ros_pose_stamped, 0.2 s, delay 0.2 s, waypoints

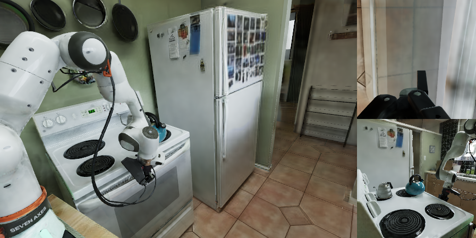R 455 4 221, 10 40 -91, 19 89 41, 48. Camera -76 -599 837, 78 51 -36, 52 -85 -8
pose: {position: {x: 0.4551, y: 0.0037, z: 0.2206}, orientation: {x: 0.104, y: 0.972, z: 0.207, w: 0.029}}
gripper: {position: 0.0482}

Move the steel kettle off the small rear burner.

pose: {position: {x: 0.4402, y: -0.0042, z: 0.3475}, orientation: {x: 0.004, y: 0.973, z: 0.212, w: 0.085}}
gripper: {position: 0.0481}
